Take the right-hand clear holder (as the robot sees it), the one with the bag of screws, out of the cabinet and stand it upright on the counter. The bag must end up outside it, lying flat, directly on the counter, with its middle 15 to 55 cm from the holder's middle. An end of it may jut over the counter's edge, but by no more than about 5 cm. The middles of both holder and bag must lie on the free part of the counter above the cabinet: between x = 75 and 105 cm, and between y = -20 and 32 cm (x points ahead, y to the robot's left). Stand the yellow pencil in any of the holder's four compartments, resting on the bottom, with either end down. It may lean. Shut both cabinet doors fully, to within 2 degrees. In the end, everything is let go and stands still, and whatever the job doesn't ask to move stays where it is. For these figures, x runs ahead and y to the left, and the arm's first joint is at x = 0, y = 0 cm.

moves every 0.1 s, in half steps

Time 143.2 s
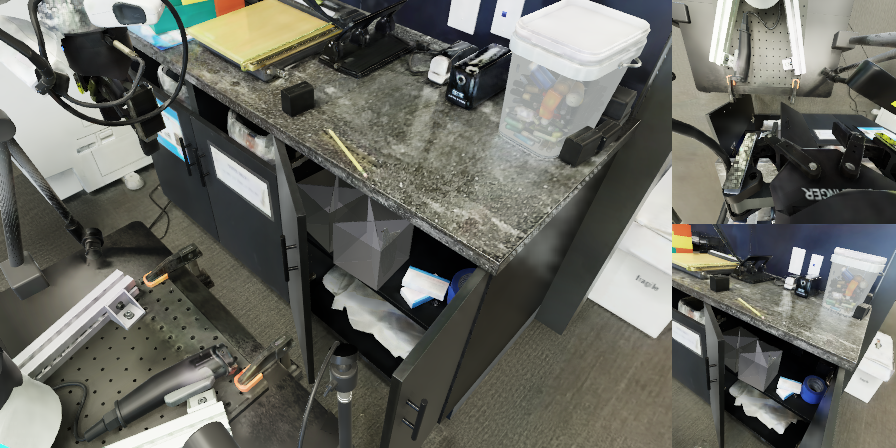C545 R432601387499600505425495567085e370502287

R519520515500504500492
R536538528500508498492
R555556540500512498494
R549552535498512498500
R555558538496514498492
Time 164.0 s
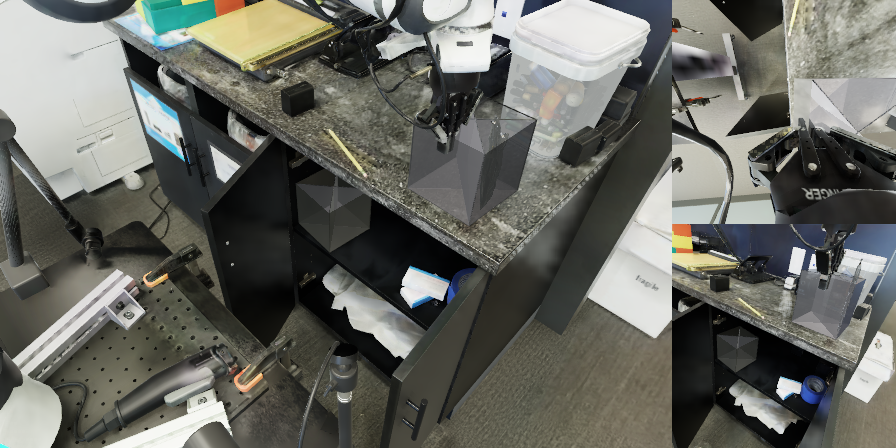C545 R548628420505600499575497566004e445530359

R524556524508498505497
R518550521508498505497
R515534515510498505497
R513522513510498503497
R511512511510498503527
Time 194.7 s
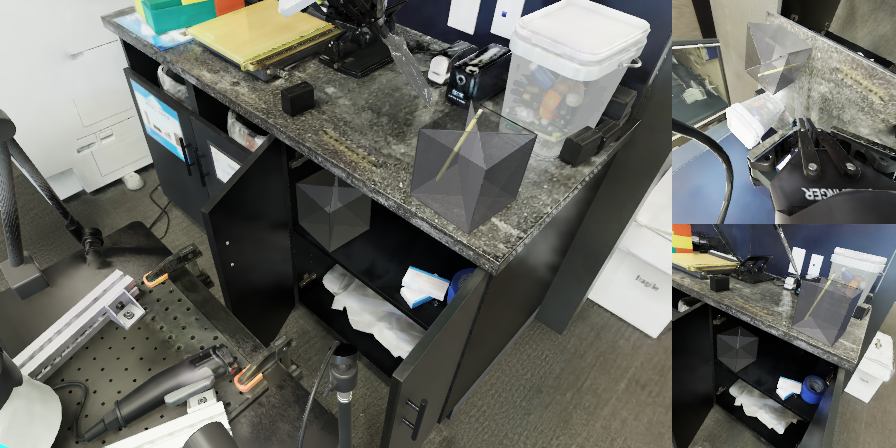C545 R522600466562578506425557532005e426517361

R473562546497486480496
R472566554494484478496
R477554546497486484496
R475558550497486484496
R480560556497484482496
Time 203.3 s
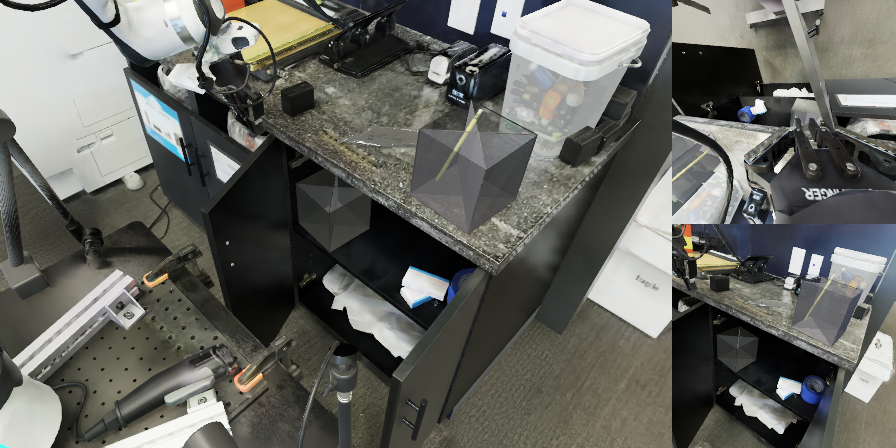C545 R458656472529595490438526574014e418532378

R435516460512544533493
R435518462514544533500
R435518464514544533495
R435518464514544531500
R435518464514544531500
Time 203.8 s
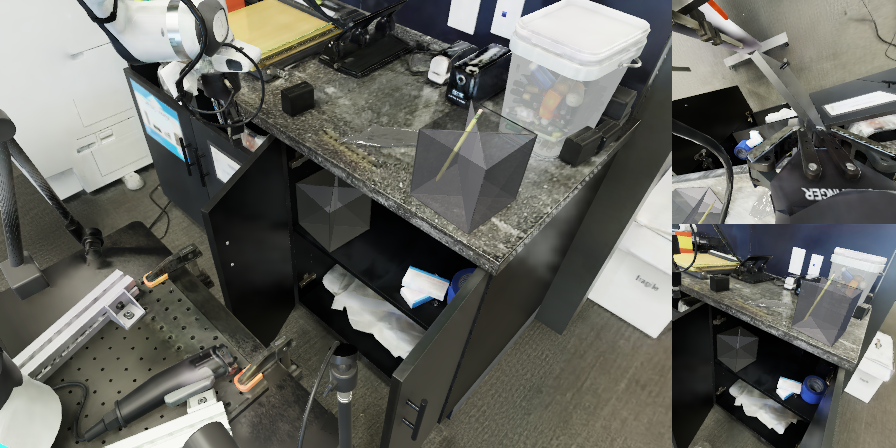C545 R446662468506600493457509590007e422530375

R433516463514544531500
R435518464514544531494
R439520464514544529494
R458540469510544523500
R474560472505546516500
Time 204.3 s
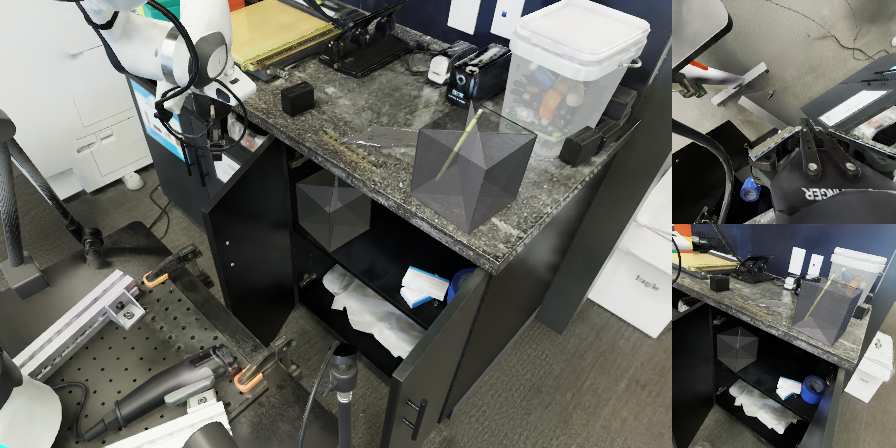C545 R436668463487599501481496598000e425529373

R490578479501544508500
R499594488498544506500
R504580496498534502500
R516564497500524500500
R522546500502516498500
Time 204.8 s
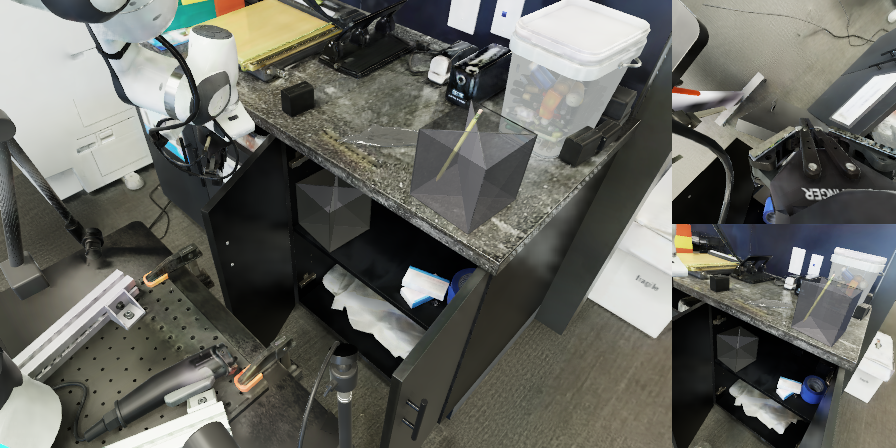C545 R435682459484599503501497600000e428534376

R530526502504508496500
R534516500504500494500
R538508497506496494500
R537506491506492494500
R547506485507484491500
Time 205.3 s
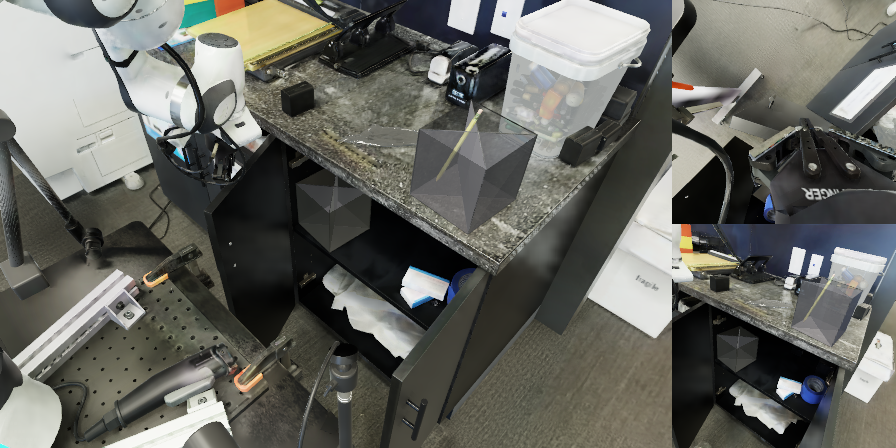C545 R440684459486599506501495600000e429536376

R554506476507476489500
R568506469509470485500
R580506466509464481500
R594506463511460479500
R602504465512458477500
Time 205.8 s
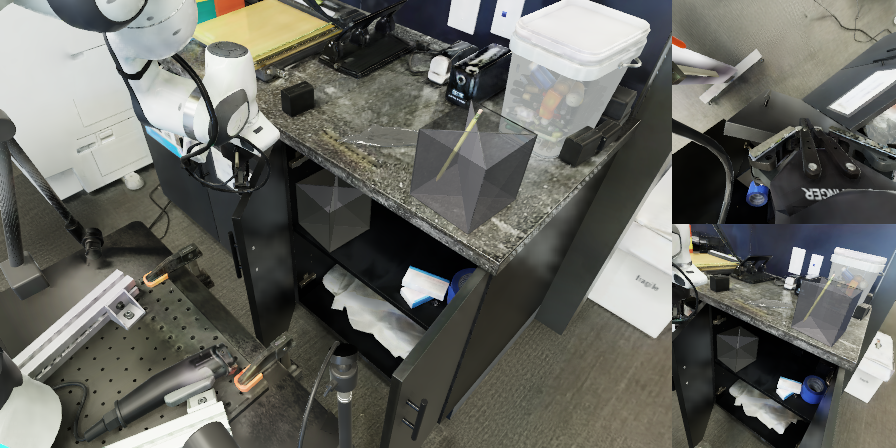C545 R451685456493599510483489598000e432536374

R608506468512458475500
R610510474514460473500
R609516484516464471500
R606522493516466471500
R600532503518468469500
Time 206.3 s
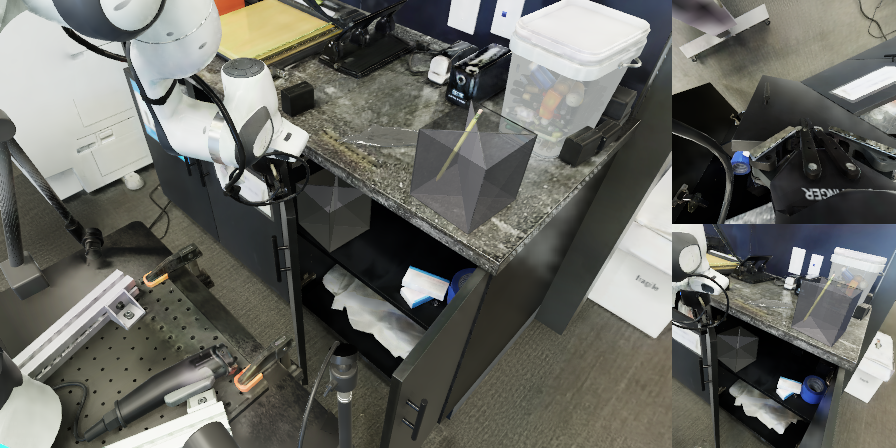C545 R470686453506598519460485590000e436538373

R597540513520470469500
R594550523520472467500
R590562528520472467500
R581566538520472465500
R573562545520474467500
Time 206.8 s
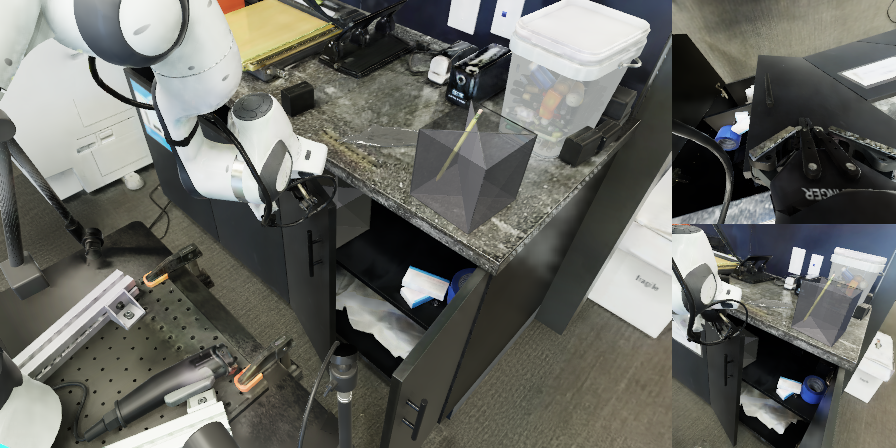C545 R485693455520592534445482582000e438548377

R555546542514480473500
R549538543510482477500
R545528541511484479500
R543522537509486481500
R541518535509486483500
